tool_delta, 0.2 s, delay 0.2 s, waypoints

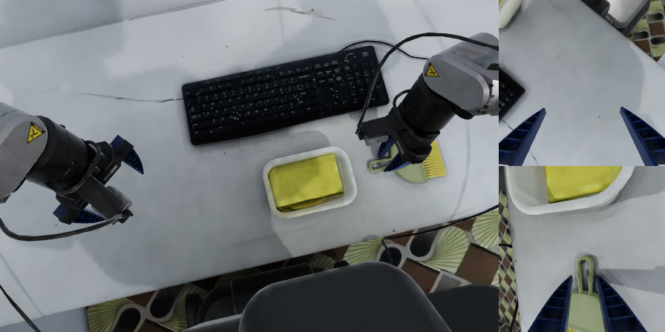R 295 904 154, -18 90 -40, -21 36 91, 31. L -237 769 73, 27 94 -20, -61 0 -80, 101. Camera 924, 0 99 16, 100 0 0

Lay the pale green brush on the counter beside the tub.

R499494465500501500540 L500500500501501500501
